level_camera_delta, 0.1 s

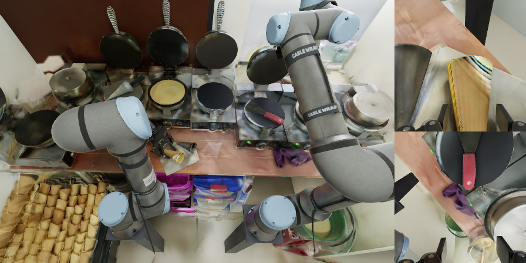R 413 575 614, 22 96 -16, 58 0 81, 62. L -123 989 534, 62 69 -38, -52 0 -86, 58. Camera 1018, 1 82 57, 100 -2 0

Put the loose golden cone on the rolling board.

R500500500500500500499 L491445506500500500500
